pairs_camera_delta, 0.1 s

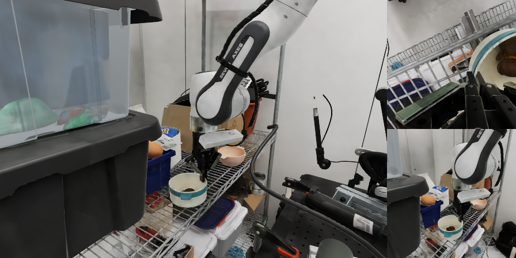R 33 164 780, 0 96 28, -86 15 -50, 5. Camera 453, 0 -95 -30

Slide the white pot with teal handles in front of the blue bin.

position x=-6 y=-1 z=+9 rotation rx=+1.5 ry=-1.0 rz=-0.2 grip=+23
